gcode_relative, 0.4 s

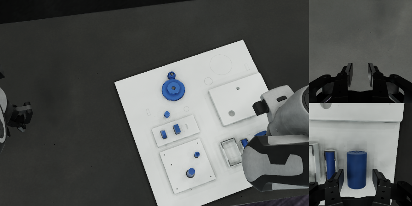R 319 -295 45, 0 0 -100, 19 -98 0, 46. L 430 290 181, 0 0 -100, 18 -98 0, 26. Camera 157 26 1007, 31 -6 -95, -18 -98 0

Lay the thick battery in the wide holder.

T1 G91 G1 X-0.1 Y0.2 Z-4.3 A0.0 B0.0 C0.0 S45.6
T2 G91 G1 X0.0 Y0.0 Z0.0 A0.0 B0.0 C0.0 S26.2
